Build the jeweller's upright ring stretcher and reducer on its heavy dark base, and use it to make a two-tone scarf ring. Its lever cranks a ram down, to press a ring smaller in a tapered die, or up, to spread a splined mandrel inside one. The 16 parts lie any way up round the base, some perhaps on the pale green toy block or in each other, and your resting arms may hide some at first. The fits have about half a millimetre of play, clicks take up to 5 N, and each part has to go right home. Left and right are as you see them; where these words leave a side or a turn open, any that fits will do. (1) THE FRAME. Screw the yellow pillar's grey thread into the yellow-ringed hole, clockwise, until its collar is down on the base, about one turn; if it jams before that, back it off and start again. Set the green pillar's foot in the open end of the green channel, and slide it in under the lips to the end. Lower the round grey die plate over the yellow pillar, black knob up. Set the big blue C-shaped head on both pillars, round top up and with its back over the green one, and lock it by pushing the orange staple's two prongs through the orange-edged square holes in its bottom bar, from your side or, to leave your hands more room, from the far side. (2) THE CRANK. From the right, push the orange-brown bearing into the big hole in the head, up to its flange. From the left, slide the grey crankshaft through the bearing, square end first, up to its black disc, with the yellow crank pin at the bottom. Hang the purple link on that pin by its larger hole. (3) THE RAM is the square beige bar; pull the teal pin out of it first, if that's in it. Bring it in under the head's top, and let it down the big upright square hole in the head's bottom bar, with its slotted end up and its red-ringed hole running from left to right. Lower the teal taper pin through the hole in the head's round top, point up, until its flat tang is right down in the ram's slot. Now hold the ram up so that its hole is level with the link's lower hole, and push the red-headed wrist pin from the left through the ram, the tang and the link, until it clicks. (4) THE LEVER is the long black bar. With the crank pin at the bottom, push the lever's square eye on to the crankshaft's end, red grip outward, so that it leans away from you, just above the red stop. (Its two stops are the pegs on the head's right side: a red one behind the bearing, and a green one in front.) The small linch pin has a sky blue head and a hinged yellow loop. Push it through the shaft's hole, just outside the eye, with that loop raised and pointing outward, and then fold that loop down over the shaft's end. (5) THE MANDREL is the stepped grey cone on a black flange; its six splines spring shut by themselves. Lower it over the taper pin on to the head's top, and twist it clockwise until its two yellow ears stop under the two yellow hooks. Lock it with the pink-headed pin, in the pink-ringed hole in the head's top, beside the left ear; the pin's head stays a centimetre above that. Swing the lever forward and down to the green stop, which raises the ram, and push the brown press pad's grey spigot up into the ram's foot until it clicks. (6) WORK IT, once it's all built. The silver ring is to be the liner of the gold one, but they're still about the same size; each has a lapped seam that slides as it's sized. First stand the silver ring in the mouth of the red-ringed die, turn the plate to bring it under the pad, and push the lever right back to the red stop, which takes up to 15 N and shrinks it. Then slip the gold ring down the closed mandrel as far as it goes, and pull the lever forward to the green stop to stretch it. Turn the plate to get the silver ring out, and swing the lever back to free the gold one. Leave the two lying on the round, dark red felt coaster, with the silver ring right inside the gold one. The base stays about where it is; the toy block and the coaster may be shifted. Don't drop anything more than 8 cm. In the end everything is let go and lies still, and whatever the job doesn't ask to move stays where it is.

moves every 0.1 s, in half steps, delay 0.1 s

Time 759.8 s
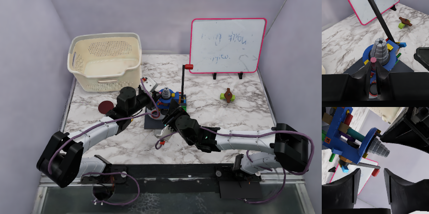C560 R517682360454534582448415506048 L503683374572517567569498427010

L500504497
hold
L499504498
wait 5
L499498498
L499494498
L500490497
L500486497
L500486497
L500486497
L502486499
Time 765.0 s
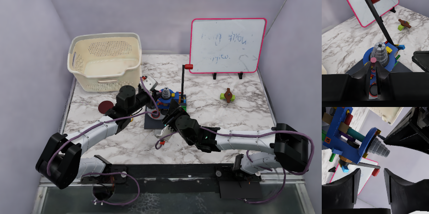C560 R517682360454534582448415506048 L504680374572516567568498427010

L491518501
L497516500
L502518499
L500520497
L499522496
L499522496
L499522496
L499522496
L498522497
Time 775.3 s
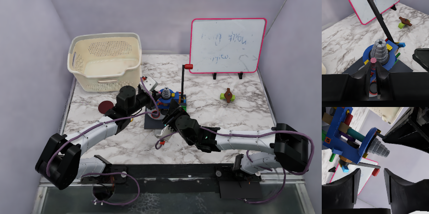C560 R517682360454534582448415506048 L503681374571518568569497428010

hold
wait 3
L498500501
L497498502
L497498502
hold
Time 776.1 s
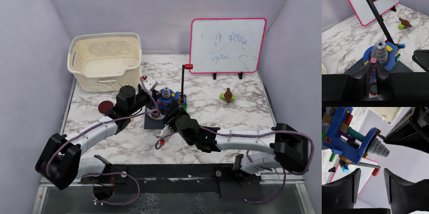C560 R517682360454534582448415506048 L503680374572517568569497428010

L499506498
L499510498
L500514497
L499516498
L498516501
L497516502
L500518500
L506520498
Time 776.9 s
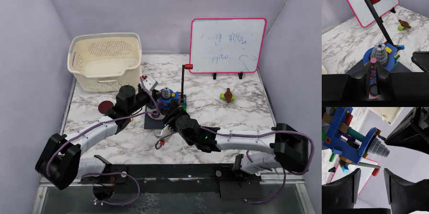C560 R517682360454534582448415506048 L504680374572516567568498427010

L504520495
L503520493
L493522497
L488522501
L491524501
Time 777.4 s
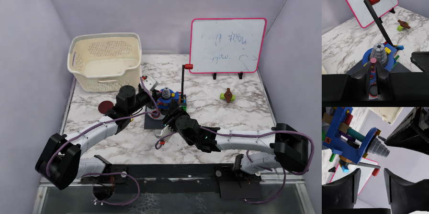C560 R517682360454534582448415506048 L504679374572516567568498427010

L499528498
L499528498
L499528498
L496530498
L496532498495500503491
L496534498494500505491
L498534497494500505491
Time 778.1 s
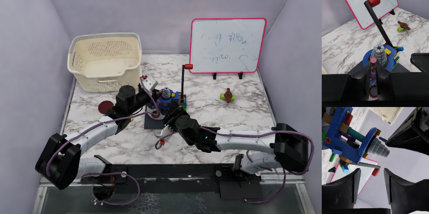C560 R517682360454534582448415506048 L504678374573514567568498427010

L497534495494500505491
L497530495495500503491
L497520495
L497518495
L498518497495500503491
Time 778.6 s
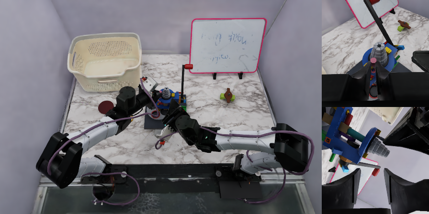C560 R517682360454534582448415506048 L504680374573514567568498427010

L498518497494500505491
L498518497494500505491
L498518497494500505491
L498518497494500505491
L498518497494500505491
L498516497494500505491
L498516497492500503491
L498516497494500502491
L498514497494500502491
L498514497
L498514497
L498514497
L498512497
L498514497
L498512497
L498512497
L498512497
L498512497
L498512497
L499508498
L499504498
L494504499
L488504501
L488504501
L491504501
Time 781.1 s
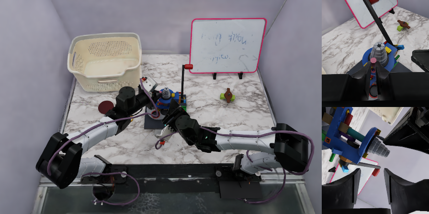C560 R517682360454534582448415506048 L503683373573519566568497426010

L498486504
L499480506505498497491
L499480506508498497491
L499480506508498497491
L499480506505498497491
L499480506505498497491
L499482506505498497491
L499482506505498497491
L499482506505498497491
L499482506505498497491
L499482506505498497491
L499482506505498497491
L498484504505498497491
L500484503
L500484503
L500486503
L500486503
L500486503
L500486503
L500486503
L500486503
L501486504
L503482500
L503480498
L503480498
L503480498
L503484498
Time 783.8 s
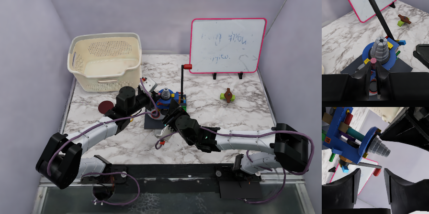C560 R517682360454534582448415506048 L503683373572520566568496427010

L503486498506502498491
L503490498506502498491
L503494498506502498491
L505494497506502498491
L505494494506502498491
L502494496506500498491
L496494498506500498491
L498494501506500498491
L498494504507500500491
L504494502
L507494500506502498491
L504498499
L500500500
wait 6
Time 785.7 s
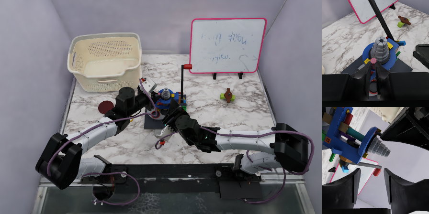C560 R517682360454534582448415506048 L503683373573518567568496427010

hold
hold
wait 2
L503502500501504502491
L503502500502510503491
L500504500502512503491
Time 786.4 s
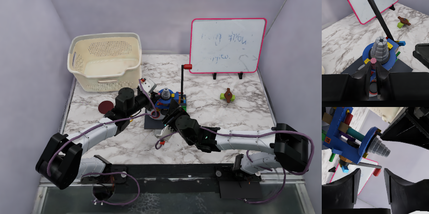C560 R517682360454534582448415506048 L502683373573517566567497426010

L500504500501512504491
L503506500500508503491
L504506499
L504506502498498504491
L504508502497492502491
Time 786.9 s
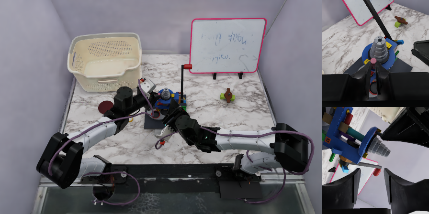C560 R517682360454534582448415506048 L503683373576516563564498423010

L504508502497486502491
L506510501497482502491
L504510499497480502491
L503510498497482500491
L502508496497486500491
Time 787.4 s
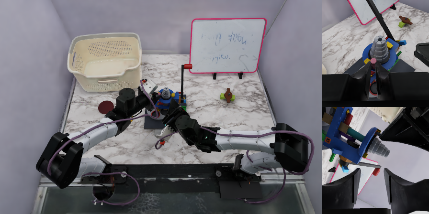C560 R517682360454534582448415506048 L503684373571517568569500428010

L501504494496488498491
L499502498496494498491
L496504498496498498491
L497504500496504498491
L500504500497510500491
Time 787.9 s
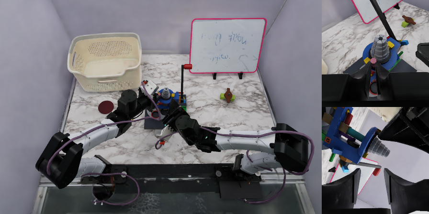C560 R517682360454534582448415506048 L503684373570517570571501429010

L500506500497508500491
L500508500
L501508502
L501508502
L501508502
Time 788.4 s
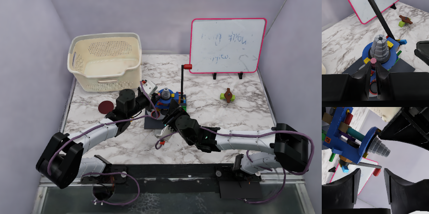C560 R517682360454534582448415506048 L503684373572517567568500427010

L501508502
L501508502
L501508502
L500508500
L500508500
L499508498
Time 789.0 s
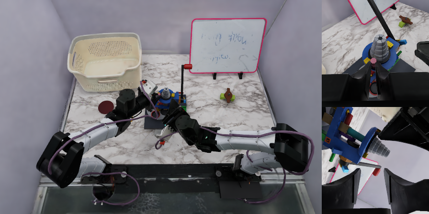C560 R517682360454534582448415506048 L503684373572516567568500427010

L499508498
L499508498
L499508498
L499508498
L500510500
L501514502499500498491
L501512504492500499491
L501512504483500500491
L506514501481500508491
L508514501482500516491
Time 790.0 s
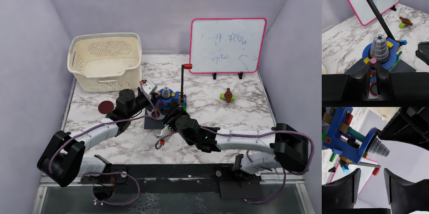C560 R517682360454534582448415506048 L503684374572516567568499427010

L508514497493500515491
L507514493502500513491
L504514495502500506491
L499514498496500501491
L499514498492500499491
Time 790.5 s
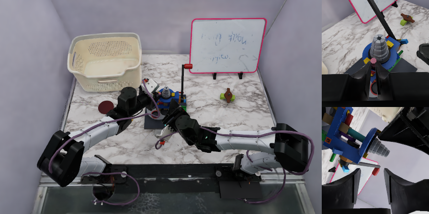C560 R517682360454534582448415506048 L503684374572519567568502427010

L500514497492500499491
L500514497492500499491
L500514497492500499491
L500514497492500499491
L500514497492500499491
L500512497493500500491
L502512496493500500491
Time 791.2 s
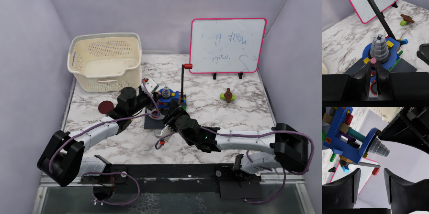C560 R517682360454534582448415506048 L503684374572519567568501427010

L502512496494502502491
L502512496
L500512497
L500512497
L499512496
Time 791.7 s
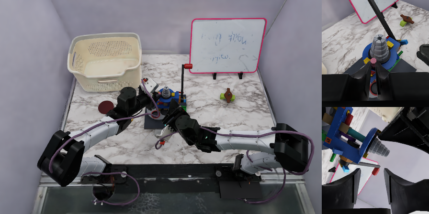C560 R517682360454534582448415506048 L503684374572518567569500427010

L500508497497500502520
L500506500498500501520
L500506500498500501518
L497506500
L497506500
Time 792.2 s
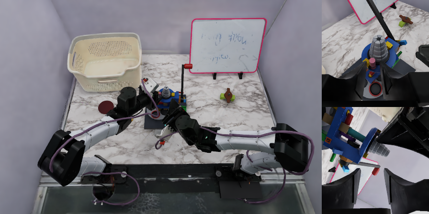C560 R517682360454534582448415506048 L504684374572518567568499427028

L497506500
L496506498
L496506498
L497506500
L497504500
L497504500
L497504500
L497504500
L497504500
L497504500
L497504500
L497504500
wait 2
R500500500500500500495 L483500487
R500500500500500500495 L473496475
L460494465
L463470465508502497500
L462460464512504496500
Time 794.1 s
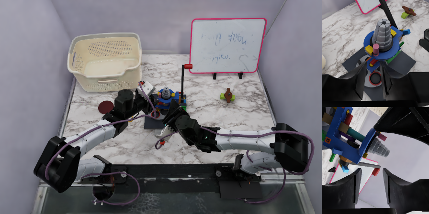C560 R517682360454534582448415506044 L496693369568530567571496430029

L463424470523506491500
R495488513496504501500 L456416490525506497500
R490474527491508501500 L447428506522506506500
R487464537487510502500 L451446518517506513500
R487452551481516504500 L451448521513508515500
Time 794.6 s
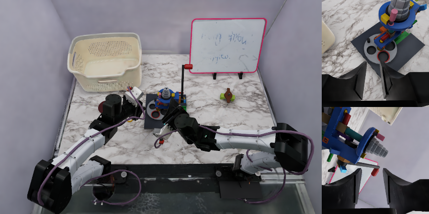C560 R515678362455535582450414508044 L479697365559541570577498436029

R492456557475520503500 L453428524518512514500
R494460561473522500500 L452416529521512512500
R502474560470522499500 L452416522521514512500
R508490556466522497500 L452420515517514510500
R514500554466524497500 L449422512515514511500
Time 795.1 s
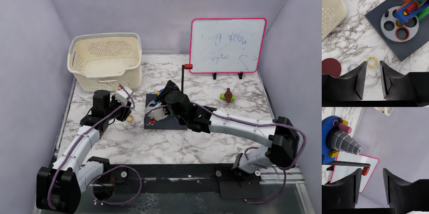C560 R513666375463541584457413524044 L463702363548559565580501441029

R517504552466524497500 L449418505516514508500
R522506548467526499500 L450418499515516507500
R527508547468526501500 L451420493512516503500
R528510536471522501500 L457416484513516501500
R529514526476518500500 L462414478513516498500
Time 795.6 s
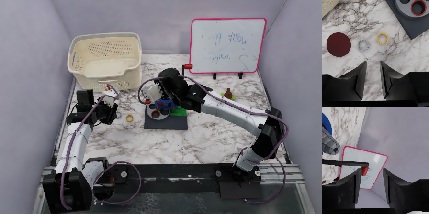C560 R515662387475553581465417543044 L446701355540571558583498445029

R526516516477516499500 L466416473512514496500
R524512520478516501500 L485420493519516496500
R523506525478520501500 L503426515526518496500
R533506528478522504500 L517432534532520497500
R537508525478522504500 L514432547536518499500
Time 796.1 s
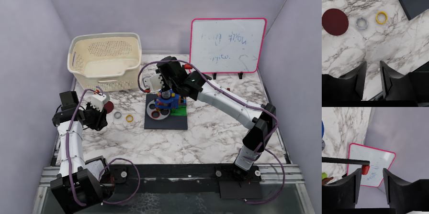C560 R518661392481560578472421554044 L441699345541577549583490446029

R541514520477522502500 L510430555539514499500
R538514519477522502500 L508428559542514500500
R537518518477522502500 L506432557539512499500
R542526514477524502500 L505448548534510500500
R545530512477524502500 L502466538526506501500
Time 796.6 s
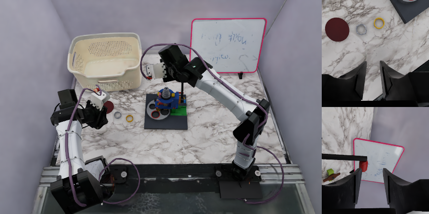C560 R524661398488567574483426565044 L442693349545571554581494441029

R547530511477524502500 L500482527518504502500
R543530509480522502500 L497490520511500502500
R538528505482520503500 L498496511
R533528501484518502500 L498500504
R522522499488512501500
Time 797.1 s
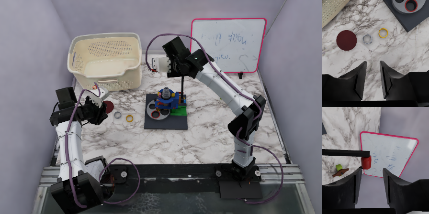C560 R531664400496573568493431572044 L442690352545566560580500439029

R519518499488510501500 L500506497
R520518500488510501500 L499506496
R521518502488512501500 L499506496
R522520504490512500500 L499506496
R523520501490512500500 L499506496
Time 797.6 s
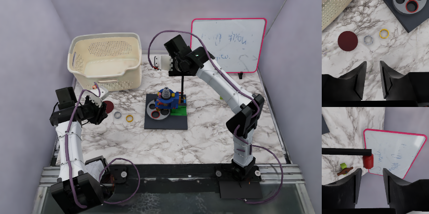C560 R533666401498575566499434575044 L442690353545566560580501439029

R517516500492508499500 L499506496
R513512498493506500500 L498506497
R509510499494504499500 L498506497
R508508497494504499500 L498506497
R508508497494504499500 L498506497
